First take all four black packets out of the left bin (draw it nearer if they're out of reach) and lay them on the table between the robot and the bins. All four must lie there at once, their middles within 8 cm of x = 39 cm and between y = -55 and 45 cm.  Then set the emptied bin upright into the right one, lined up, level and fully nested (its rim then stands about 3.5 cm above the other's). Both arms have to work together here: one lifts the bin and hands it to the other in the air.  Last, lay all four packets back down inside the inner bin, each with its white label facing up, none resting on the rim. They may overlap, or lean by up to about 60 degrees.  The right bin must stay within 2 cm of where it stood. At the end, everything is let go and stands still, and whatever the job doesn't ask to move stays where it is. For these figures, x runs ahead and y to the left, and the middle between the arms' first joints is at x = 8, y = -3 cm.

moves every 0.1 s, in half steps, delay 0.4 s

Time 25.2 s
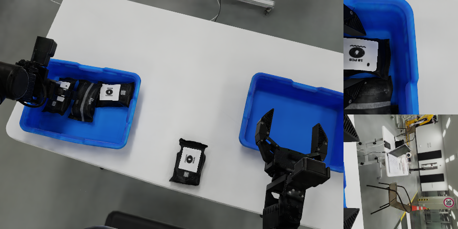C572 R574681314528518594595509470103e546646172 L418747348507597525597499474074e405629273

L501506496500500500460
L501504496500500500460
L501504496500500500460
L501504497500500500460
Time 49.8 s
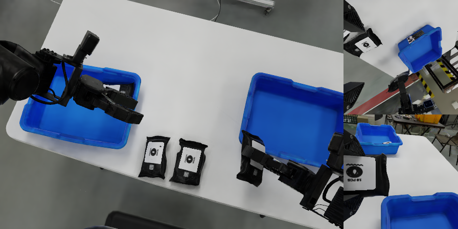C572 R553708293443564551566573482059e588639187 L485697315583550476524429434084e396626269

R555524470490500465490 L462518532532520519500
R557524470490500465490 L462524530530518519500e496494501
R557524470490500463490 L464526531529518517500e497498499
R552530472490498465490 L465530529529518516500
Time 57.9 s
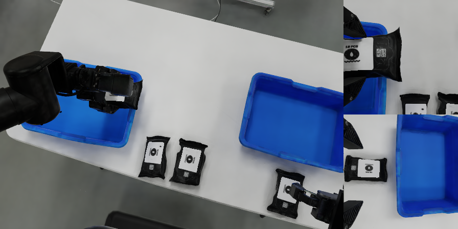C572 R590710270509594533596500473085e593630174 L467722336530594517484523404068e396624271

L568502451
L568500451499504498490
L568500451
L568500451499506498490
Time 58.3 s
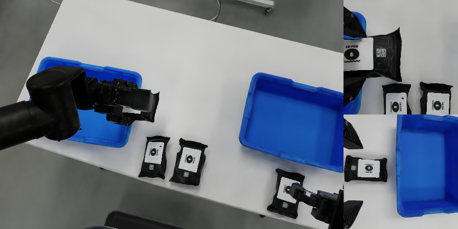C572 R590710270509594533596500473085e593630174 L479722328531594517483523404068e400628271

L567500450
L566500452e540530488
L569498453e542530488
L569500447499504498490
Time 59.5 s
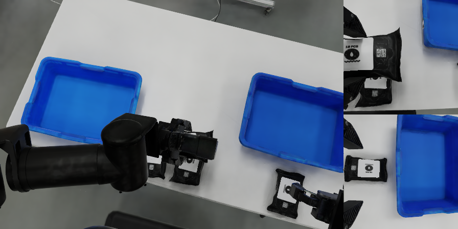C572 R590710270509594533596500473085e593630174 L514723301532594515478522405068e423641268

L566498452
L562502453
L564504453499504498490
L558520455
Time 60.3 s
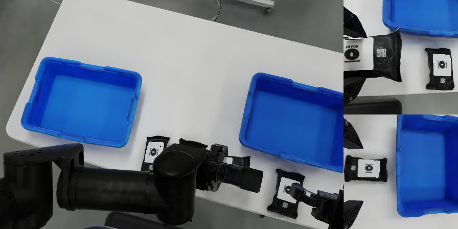C572 R590710270509594533596500473085e593630174 L537724285533593514476523406068e443646263

L504554492
L503544497
L503524497
L501518497
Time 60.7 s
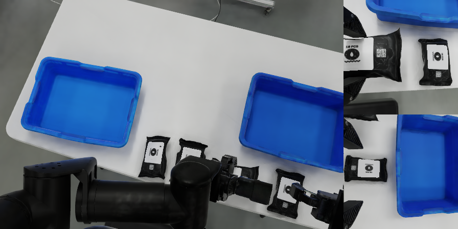C572 R590710270509594533596500473085e593630174 L544735280534593514475523406068e450648257

L506520498
L503522497e511496507
L503516497e510494509
L506510504
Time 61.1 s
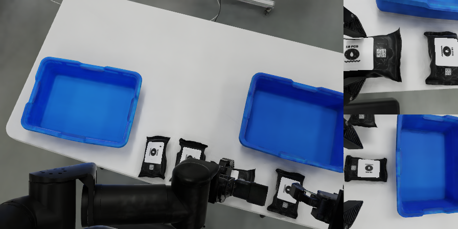C572 R590710270509594533596500473085e593630174 L543743280533593513475522406068e452648255

L505512502
L504512499
L504512499
L505508496500502500519
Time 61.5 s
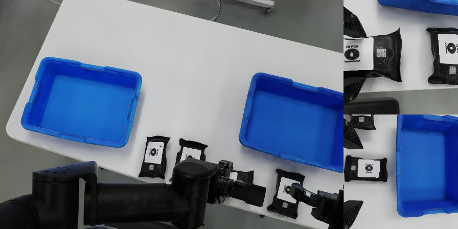C572 R590710270509594533596500473085e593630174 L543747280533593513476522406068e453648256

L505502496500502500519
L503502497500502500516
L504500499500502500507
L504498499
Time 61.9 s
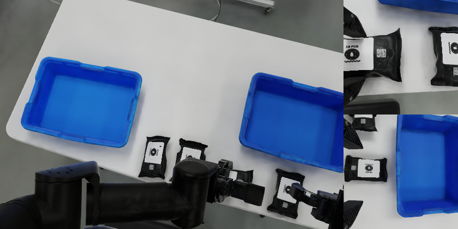C572 R590710270509594533596500473085e593630174 L543749280533593513475522406068e455647255

L504498499
L504498499
hold
hold
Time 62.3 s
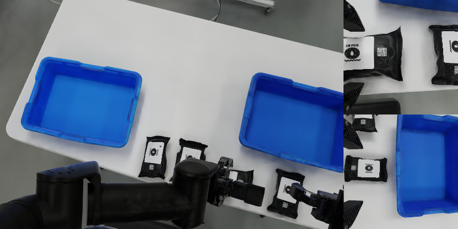C572 R590710270509594533596500473085e593630174 L543750280533593513475522406085e455647255

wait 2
R497496503502494499474 L497470497
R491494505504490499474 L492440496
R487492505504488499480 L490426501
R487496500502492499493 L489452504
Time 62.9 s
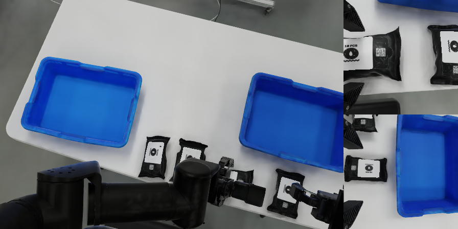C572 R590710270509594533596500473085e593630174 L544750280533593513474522406085e455647256

R488496502502492499500 L481452506502496499500
R484496503504490499500 L469444508500494500500
R485492505504488499500 L468434511499494498500
R487496500502492499500 L477456514
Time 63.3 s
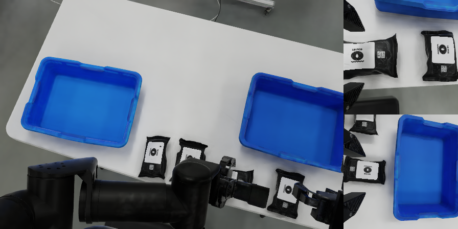C572 R589708271508593536598499479061e594629174 L543739279534593512474522406085e450647258

R489494504504488499500 L464468519501490496500
R479492505506484498500 L445472523499484496500
R479488505506482498500 L426484530497478497474
R474488505506480498500 L426494530496478495474
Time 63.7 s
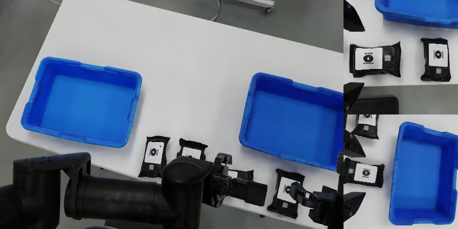C572 R587707272507592539599499486061e596627173 L539728279534593513477521405085e444647260

R479488505508480497500 L421502527494478496480
R474488505506480498500 L420504525494478496493
R475490502506482498500 L421504527496476495500
R475488507506482498500 L422504525494476496500
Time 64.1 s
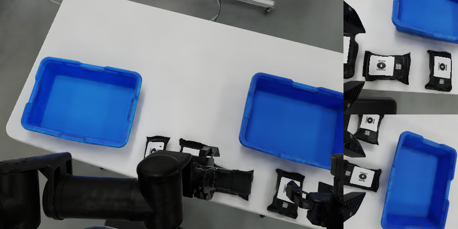C572 R584705273504590543600498496061e599624173 L530722284536592516488521403074e434647259

R476492504503480497500 L421504523495478498500
R475490508505480496500 L422502527497478497500
R476486510507480496500 L422504527494478496500
R474486509506480498500 L420504525494476496500
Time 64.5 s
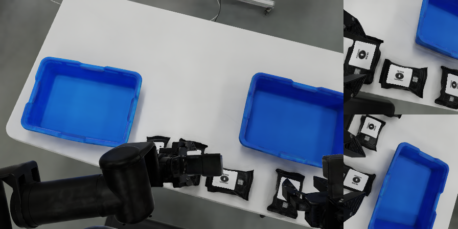C572 R579702275499588548599495510061e602619173 L516721289538591518504518402060e422648253

R474488509503480497500 L419502528497476497500
R475488513505480496500 L421502523494478496500
R473488513505480496500 L422504525494478496500
R472488512504482494500 L418504526497478497500
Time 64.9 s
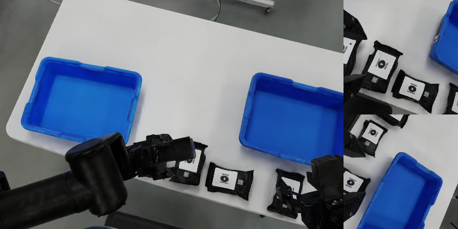C572 R575700276495586551597492523061e606616174 L502721295538590521519514403060e412646246

R473488513504482494500 L420502525497478497500
R472488516502480495500 L420502525494478496500
R474488515502480495500 L422502525494478496500
R470486519504480494500 L420504525495476498500
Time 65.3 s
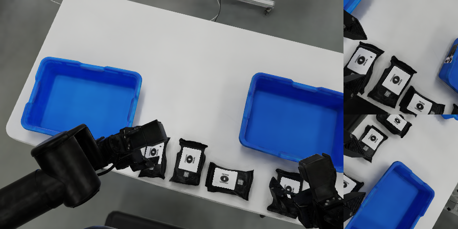C572 R570698278491585552593488536061e609613177 L489720300539589524534510407060e404644239

R472488516502480493500 L419506523495476498500
R470488517502480493500 L422504525496478495500
R469486521504482492500 L422504525494478496500
R467488520502482493500 L422506525494478496500
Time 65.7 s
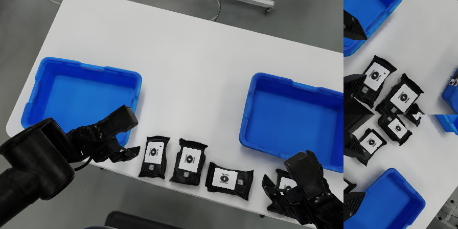C572 R565696280487584552587484547061e610613182 L475720306539588527548506413060e399642232

R465488521502482493500 L424504526496478495500
R467488522501482491500 L424506524495476498500
R465490521499482492500 L424506524494476496500
R464488525501482491500 L424504526494478496500
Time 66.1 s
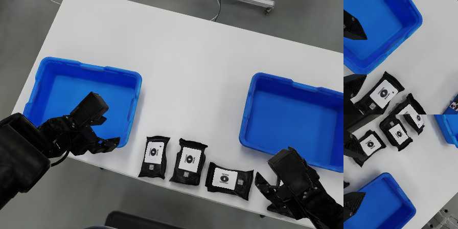C572 R560694283485585551578479558061e611615187 L461720311538587530561501421060e396640227

R464488525501482489500 L422506527496478495500
R463490523499482490500 L424504526496476495500
R462490526499482490500 L424506524494476496500
R465492527499484490500 L424504526494478496500
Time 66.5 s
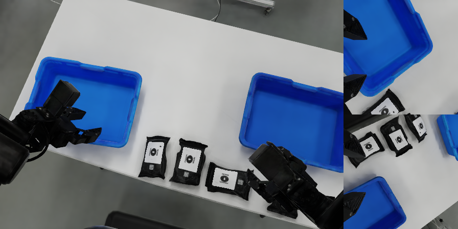C572 R554693286485586548569474568061e610619196 L447720317537587533572496431060e396640225

R465492527498484488500 L424502530496478495500
R467492526500484487500 L424500530496476495500
R466492524500482487500 L426500530496476495500
R468494524498482488500 L427500529496478495500
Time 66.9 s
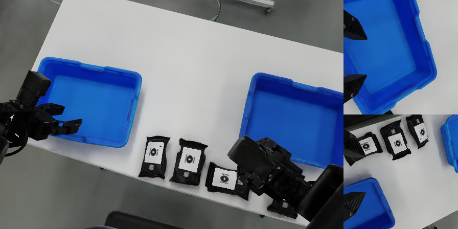C572 R548692289487588545558471576061e607622207 L433721322535587536581490443060e396640225

R469492526498484488500 L427502529496478495500
R469492526498484488500 L426500530496476495500
R470494523499484490500 L429498528496478495500
R478494522501486489500 L439498525497482497500
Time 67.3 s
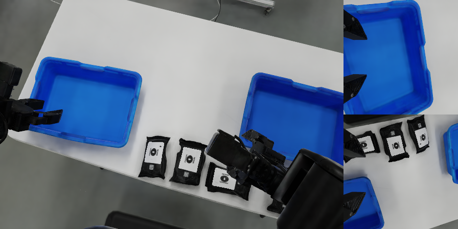C572 R541692293489590541547468582061e604623220 L419721327533586538589485456060e396640227

R483494518499490492500 L450498521497486499500
R489496510501494496500 L470498512499492498500
R492498509501496496500 L474498509499494498500
R492500507498496494500e493480534 L474498509497492499500
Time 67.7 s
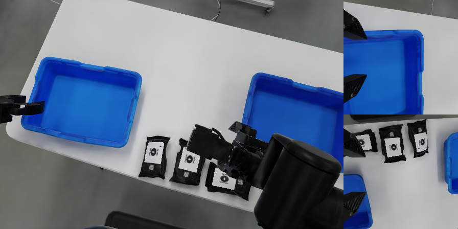C572 R536691296492592539535466587061e600621232 L406721332531586541593481470060e396640232

R492494513501496496500 L470496512498492501500
R496492518502496495500 L476498510
R494498508 L477500508500494500500
R492498509499496498500 L479498507
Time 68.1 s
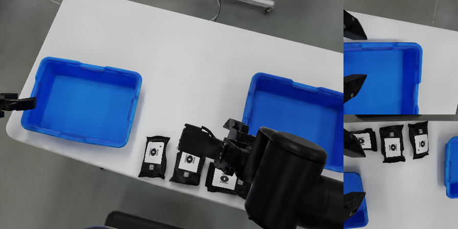C572 R533691297493593537530466589061e598618238 L401722334530586541595479476060e396640234

R494498508499496496500 L479498507499494498500e491492510
R494498506 L479498507
R496498506 L480498505
R500498506 L492500501
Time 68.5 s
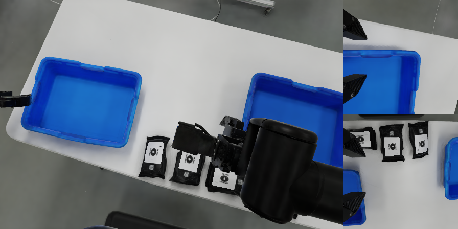C572 R532690299495593537527466590061e597616243 L397722336529586542595478479060e396639237

L496500499
L496500499
L496500499
L496500499
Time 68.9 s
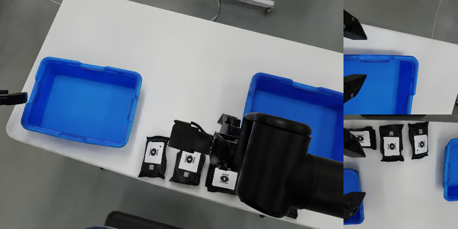C572 R531690299495593536525466590061e596614245 L395721337529586542596477481060e395638238

hold
hold
hold
hold
L508522512
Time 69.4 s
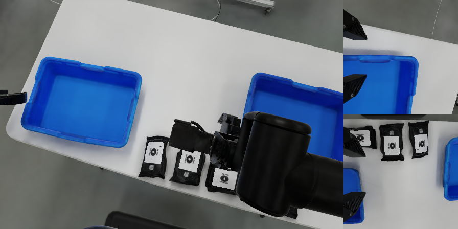C572 R531690300496593537525466590061e596614246 L394721337529586542596477481060e395638239

L515542526
L524552534
L527550535
L526548531
L522540526
L518532521
L511518513
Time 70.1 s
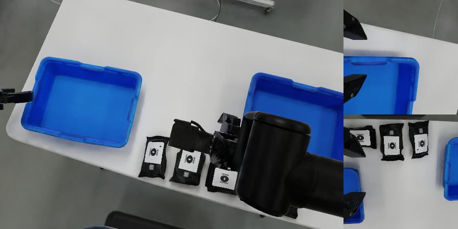C572 R531690300496593537525466590061e596614246 L396729341528586542596478482060e398639244

L510514511
L510516511
L514518510
L511516509
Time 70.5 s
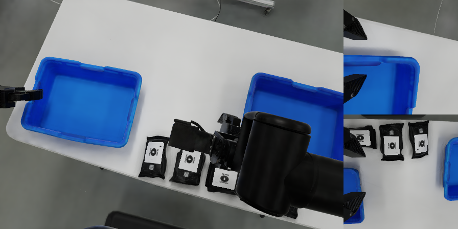C572 R531690300496593537525466590061e596614246 L399737346528586542596478482060e402640251

L509514508
L509512508
L511512509
L511510507
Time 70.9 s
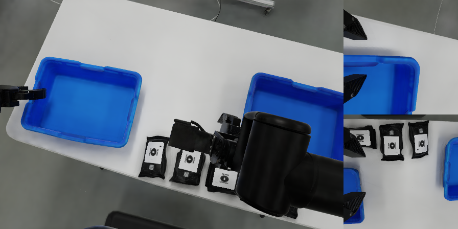C572 R531690300496593537525466590061e596614246 L400740347528586542596478482060e404640254

L508506504
L505502502
L504500501500500500460
L504500501500500500460
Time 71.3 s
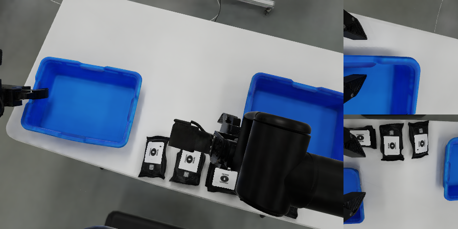C572 R531690300496593537525466590061e596614246 L401742349528586542596478482060e405640257

L504502501500500500460
L502502499500500500467
L502500499500500500478
L500500500500500500487
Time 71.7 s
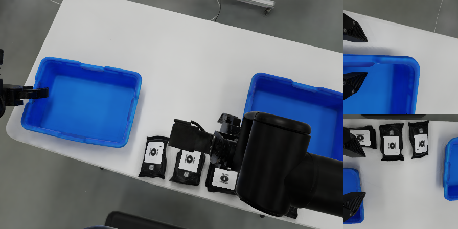C572 R531690300496593537525466590061e596614246 L402743349528586542596477482042e406640258

L500500500500500500487
L500454500500500500487
L500406500
L504378507
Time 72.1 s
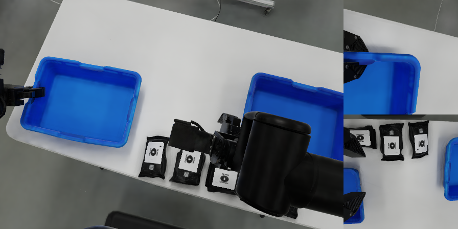C572 R531690300496593537525466590061e596614246 L402743349528586542596477482014e406640257

L510378503
L534412501
L547440503
L540474499
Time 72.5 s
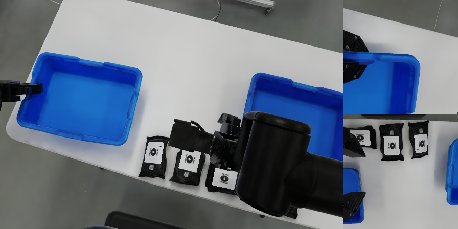C572 R531690300496593537525466590061e596614246 L403732349528587541596477482014e403640253

L518488502
L501496502
L501496502
L501496502
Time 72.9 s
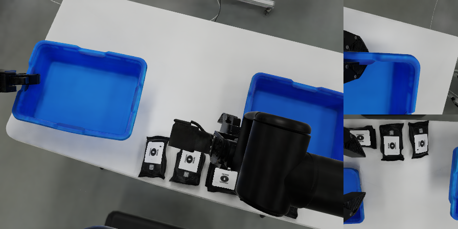C572 R531690300496593537525466590061e596614246 L409717348528587542596478482014e401641248

L501496502
L501496502
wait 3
L530496500
L557492500
L578494501501504497490
L580498500
L580502498
L582500497
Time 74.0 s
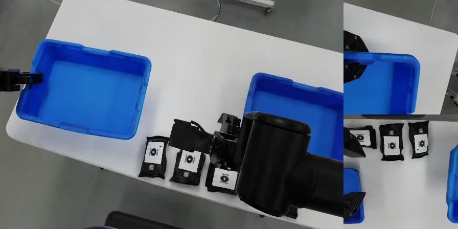C572 R531690300496593537525466590061e596614246 L413715348527587542596478482014e403642248

L582500497499504498490
L580500500
L578500501
L582498499
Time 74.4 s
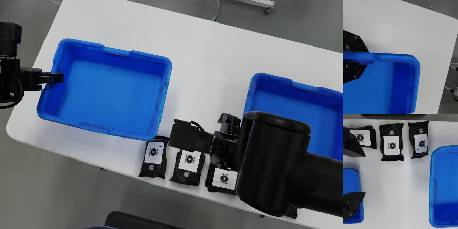C572 R531690300496593537525466590061e596614246 L427715348528586542596478481014e411645248

L584498499e531508504
L584498499501504497490e525504504
L576498499
L576498499
